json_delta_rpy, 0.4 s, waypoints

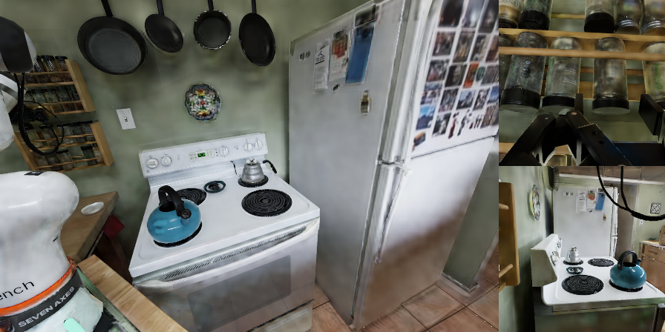R 245 739 441, 49 59 -64, -79 62 -3, 59. Camera 9 -543 502, 78 51 -37, 52 -85 -8

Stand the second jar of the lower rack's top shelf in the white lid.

{"arm": {"position": {"x": 22.6, "y": 44.6, "z": -31.5}, "rotation": {"roll": 1.2, "pitch": 0.9, "yaw": 0.0}, "grip": 0.68}}
